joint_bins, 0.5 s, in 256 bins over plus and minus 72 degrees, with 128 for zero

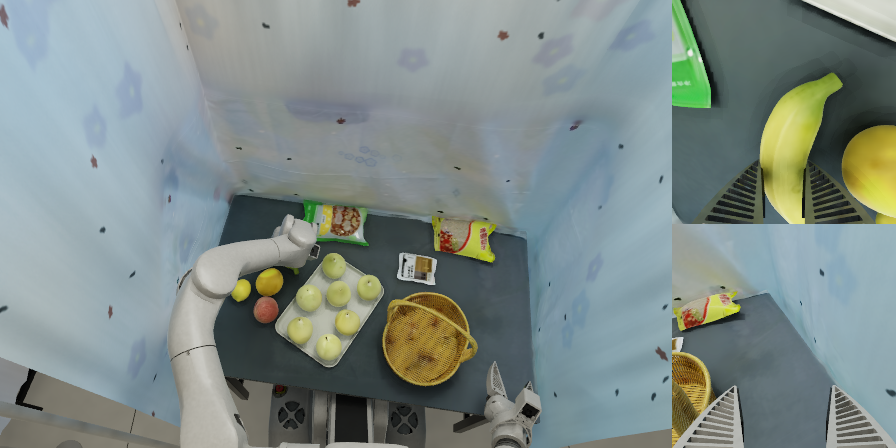R joints -159 -18 20 -161 48 -9 -35, 253 -393 150, 74 -31 -60, -46 -88 -10, 85. L joints -24 24 129 -81 -21 48 -45, 619 259 44, 25 31 -92, -96 19 -20, 38. Camera -4 53 1374, 48 1 -87, 4 -100 1

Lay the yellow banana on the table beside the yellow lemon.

128 128 128 128 128 128 128 183 130 127 128 131 128 127 129 109
